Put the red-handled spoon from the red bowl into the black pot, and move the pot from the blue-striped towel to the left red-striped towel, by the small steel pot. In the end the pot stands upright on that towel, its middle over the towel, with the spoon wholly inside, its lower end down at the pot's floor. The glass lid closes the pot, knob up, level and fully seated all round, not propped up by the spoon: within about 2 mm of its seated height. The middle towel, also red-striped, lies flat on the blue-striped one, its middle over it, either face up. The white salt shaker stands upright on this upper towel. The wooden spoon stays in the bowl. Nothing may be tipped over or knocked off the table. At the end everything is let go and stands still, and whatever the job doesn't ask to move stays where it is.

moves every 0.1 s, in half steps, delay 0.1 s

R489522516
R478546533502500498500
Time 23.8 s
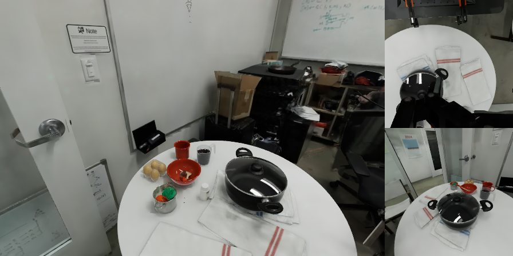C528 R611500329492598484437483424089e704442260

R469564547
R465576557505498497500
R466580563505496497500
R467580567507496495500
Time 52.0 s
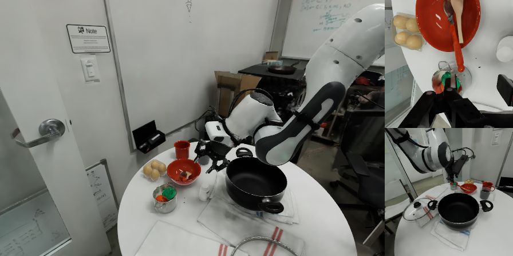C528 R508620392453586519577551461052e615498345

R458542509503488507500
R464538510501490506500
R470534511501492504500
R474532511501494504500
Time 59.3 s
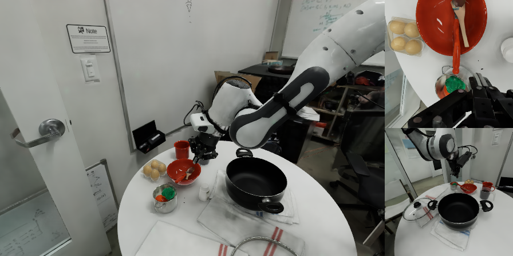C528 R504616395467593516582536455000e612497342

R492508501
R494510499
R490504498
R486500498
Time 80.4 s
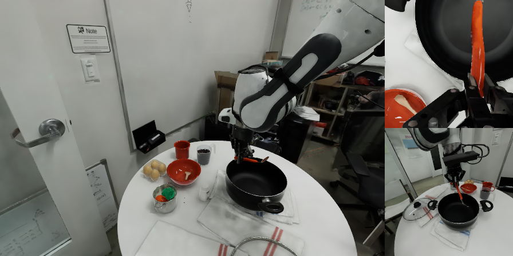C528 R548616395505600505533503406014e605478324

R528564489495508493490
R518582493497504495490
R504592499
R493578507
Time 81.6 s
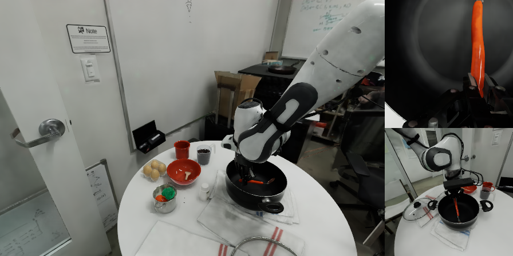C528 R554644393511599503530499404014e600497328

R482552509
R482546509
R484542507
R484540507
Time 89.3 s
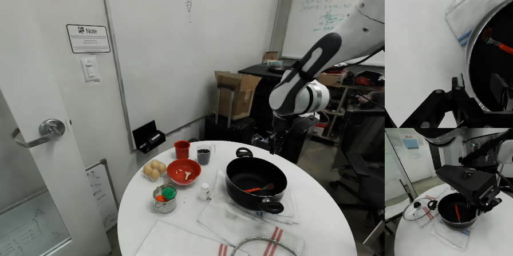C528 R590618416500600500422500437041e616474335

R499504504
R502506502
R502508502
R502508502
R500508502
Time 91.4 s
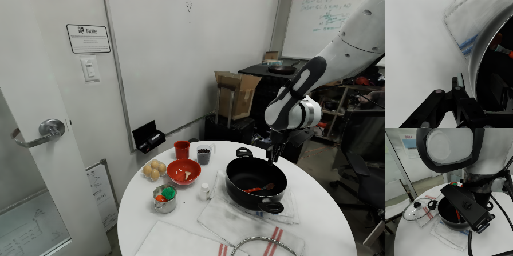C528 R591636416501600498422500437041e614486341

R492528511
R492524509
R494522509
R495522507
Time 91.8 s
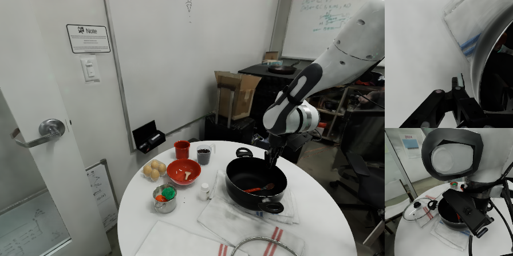C528 R591639416501600498422499437041e614490342

R495522507
R495522507
R495516507
R497512508
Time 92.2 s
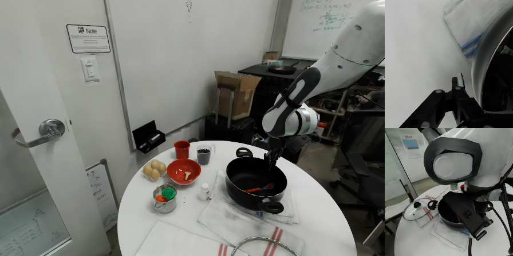C528 R591641416501600498422499437041e614491342

R497506508
R495504505
R495502505
R495502505
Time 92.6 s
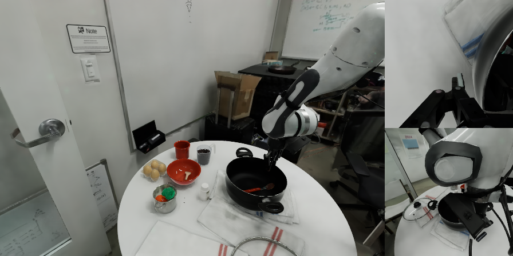C528 R590642417501600499422500437041e614492343

R497502504504498501460
R500502502502498500460
R500502500500500500463
R502500498500500500473
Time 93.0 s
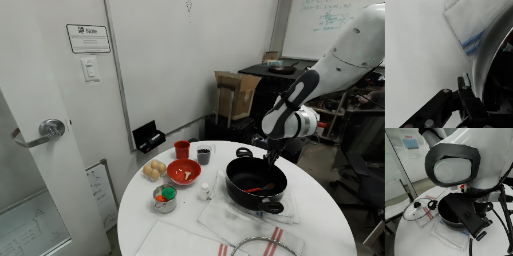C528 R590642417500600500423500437017e614493343

R500498500500500500484
R500498500500500500494
hold
hold
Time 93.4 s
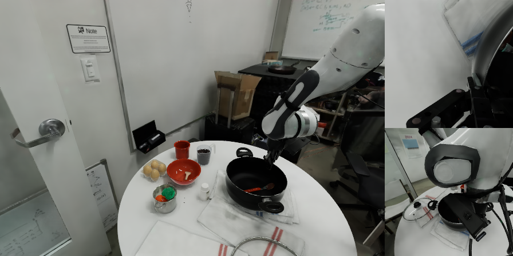C528 R590642417500600500423500437004e614492343

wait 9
R502466500
R502436500
R502420500
R503408496
R501406484
R497408471
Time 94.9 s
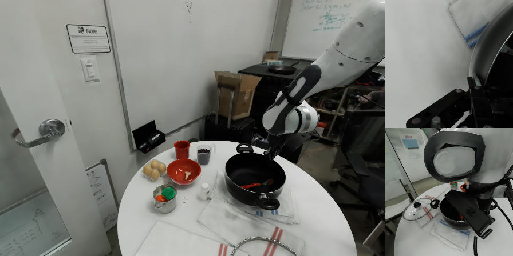C528 R590636420499600503422501437004e614489341

R478424443494496497496
R460436420492492497496
R452448408492492497496
R447456399494492497496
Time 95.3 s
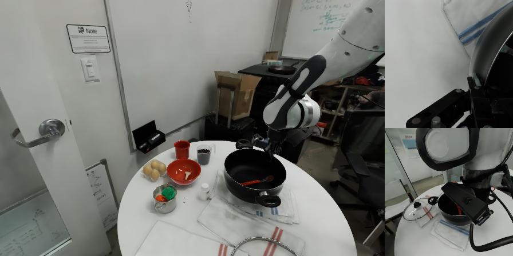C528 R585631415499600502424501434004e613483338

R445458401494494497496
R444460403496494499496
R460458428
R458458429500496500496
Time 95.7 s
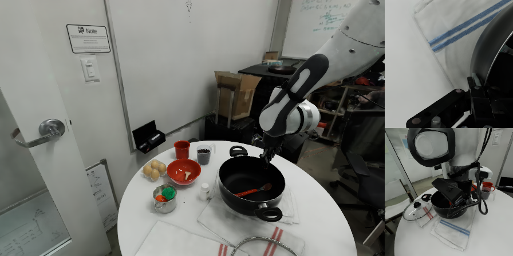C528 R577631402500600500428500430004e609481332

R454458429500496500496
R445458423
R453460435498498500496
R447460433498496500496
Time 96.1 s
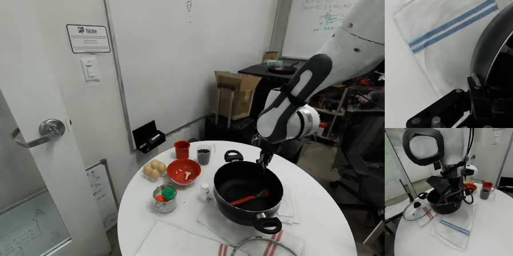C528 R570630394500600500430501428004e606479327

R443460433500496500496
R438460430500496500496
R450460442
R444462441500496500496
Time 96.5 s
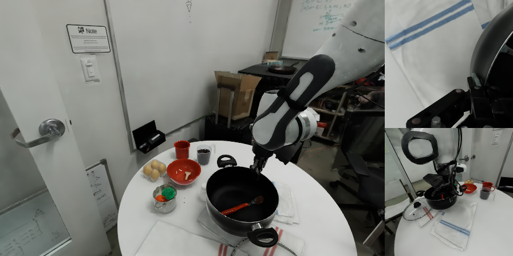C528 R561630385500600500433501426004e603479322

R439462442
R429462440500496500496
R440462452e500476476
R429464455498496500496e498482477
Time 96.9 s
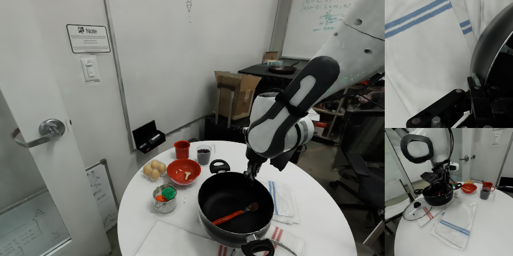C528 R553630377501600501436501423004e600479317

R422464457498496500496
R414466458498496500496
R431470465
R426476460496498497496
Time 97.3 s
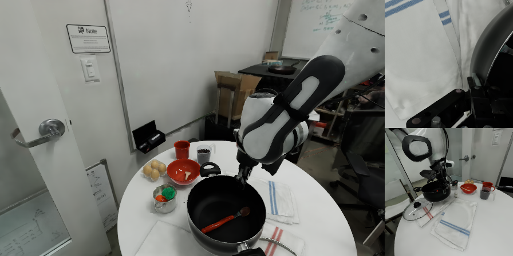C528 R542627371499600501439501421004e598479314

R422482459496496497496
R412484458496496497496
R429484467
R423484466499498496496
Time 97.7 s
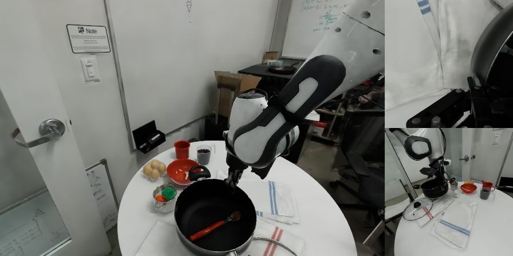C528 R533627366498600501441500419004e596481311

R419486463499496496496
R410484459499494496496
R426484468
R423490468499496496496
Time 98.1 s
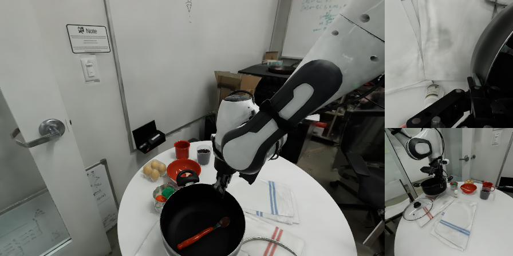C528 R523627361498600500444499417004e594485308

R421496467499496494496
R426498470501498494496
R437516478
R453532488
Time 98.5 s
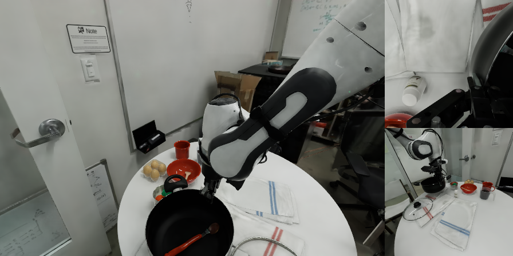C528 R513629356498600500447499415004e592491306

R470530497
R481530503
R483526503
R485518503
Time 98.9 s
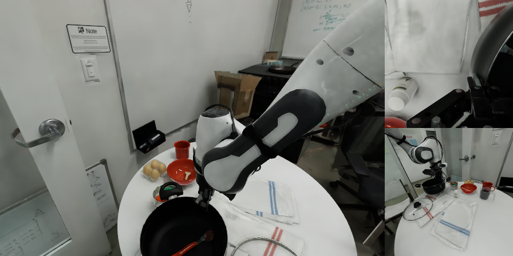C528 R512636355499600501447500415004e590497306

R485512503
R486508501
R486504499
R489506496
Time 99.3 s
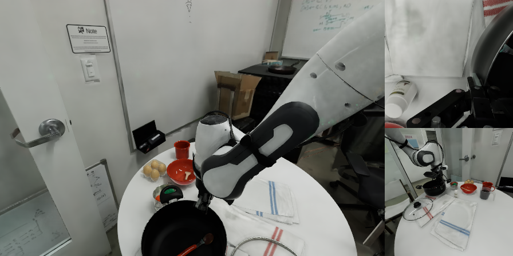C528 R512639356499600501447501415004e589501307

R491510494
R493514495
R493518493
R493516493
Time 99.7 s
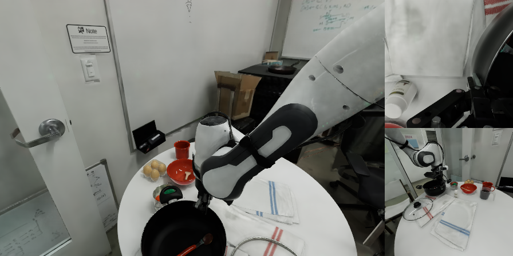C528 R511640356499600501447500415004e589502307

R494514491
R494510491
R494508489
R492508488
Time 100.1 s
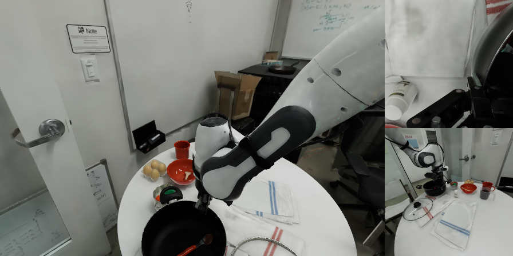C528 R511641357499600501447500415004e589503307

R492508488
R494508489
R497506491
R501504494
R503504496
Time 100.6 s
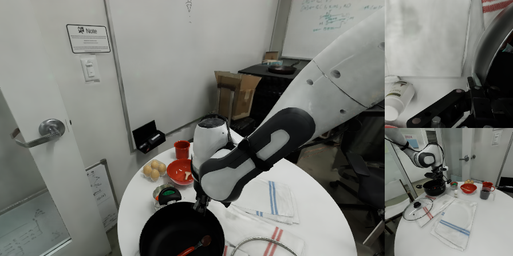C528 R510641356500600501446500416004e589504307

R505504497
R505504497
R505504497
R505504497
R505504497
R505504497
R505504497
R505504497
R505504497498498500535
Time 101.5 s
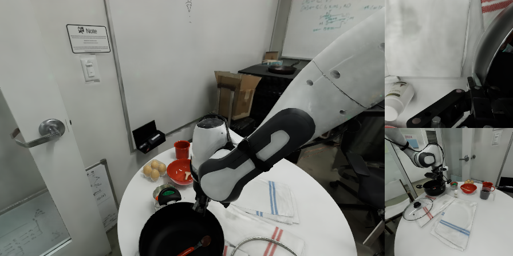C528 R510642356500600501445501416004e589504307

R504504499498498500535
R502502498500498500533
R497494508502500502523
R493486515502500502513
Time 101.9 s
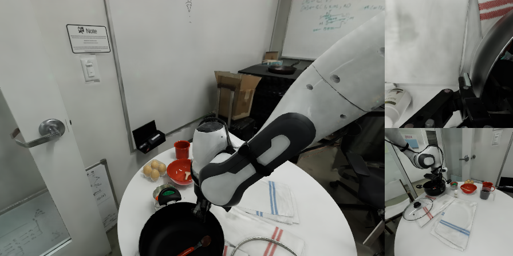C528 R512644353502600500446501416035e589505307

R493484517
R495486515
R498490510
R501494504
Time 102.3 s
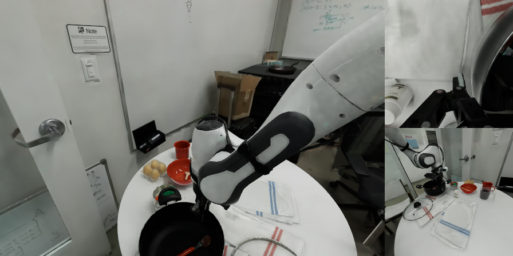C528 R510642355501600501446501416039e589505307

R502496500
R503496496
R503496496
R503496496
R503458494
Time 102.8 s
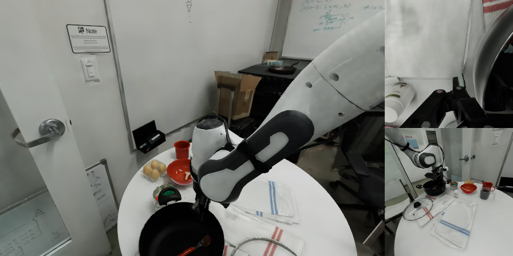C528 R510642356501600501446501416039e589504307

R505418495
R507408495
R514410492
R520428489
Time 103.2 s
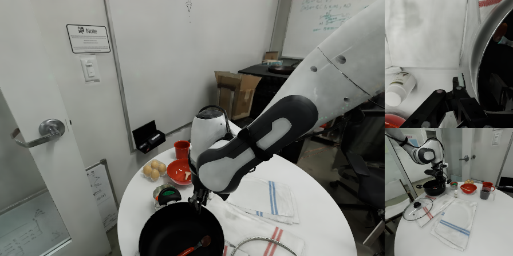C528 R508632357498600501446499416039e590498307

R526446489
R538462479501496494500
R550472468501494494500
R570482452501490494509
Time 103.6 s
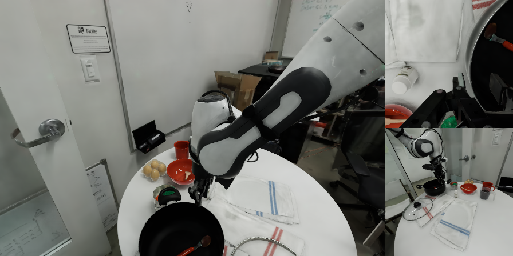C528 R510625355499600499447499416039e591490305

R580488441503486496509
R587492434502484498507
R573492446502488500500
R573492444502488500506
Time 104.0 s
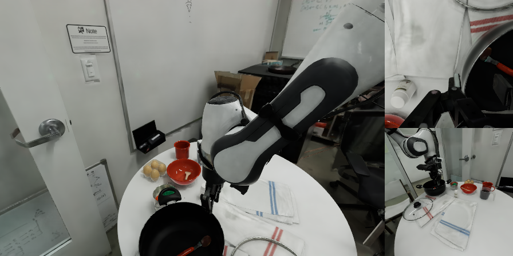C528 R519625347501600499452500412048e593482302

R575490443502488500506
R580490437502486500506
R566490449502488502500
R568488447504488503506
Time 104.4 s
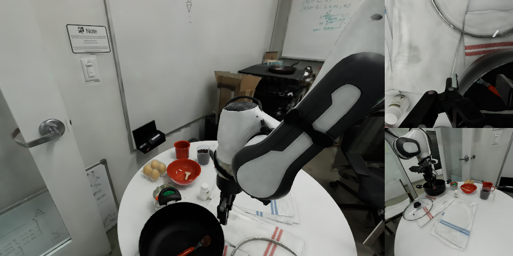C528 R529625339502600499458500409054e595476299

R571488446504488503506
R580490439502486502505
R566490451502488502500
R566488451502488502506
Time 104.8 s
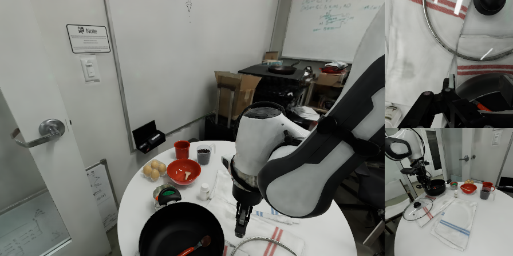C528 R538625330503600499465500406060e598471297

R568488451504488503506
R570488448504488503505
R561488454504490503500
R554488459502492502506
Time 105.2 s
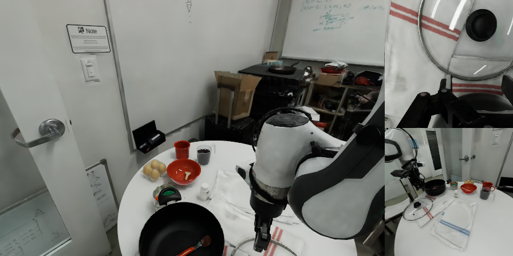C528 R547626322503600499471500404066e600466295

R546488468502492502506
R539488475502494502505
R534488482503496505500
R527488487503496505500
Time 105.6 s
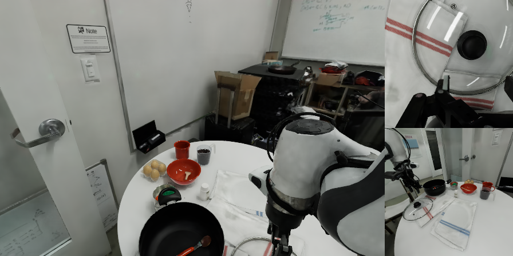C528 R553625317504600499475500403073e602464294

R523490488
R518490491
R516492493502498502500
R514492492
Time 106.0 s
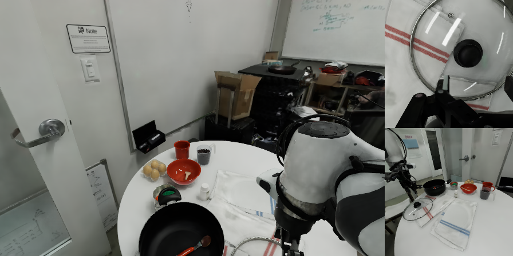C528 R556625315504600499477500403073e603462293

R514492492
R509492497
R504492501
R501492504503500505500
